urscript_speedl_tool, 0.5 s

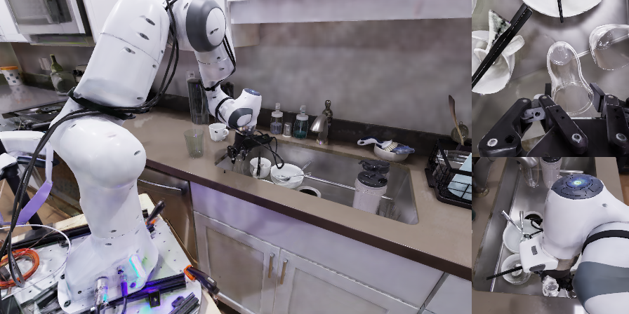R 6 525 947, -16 97 19, -81 -2 -59, 53. Camera 486, 0 47 88, 100 1 0

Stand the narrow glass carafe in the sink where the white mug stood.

speedl(in_tool([-0.041, -0.001, -0.169, 0.00, 0.00, 0.00]), a=5)
rq_move(215)
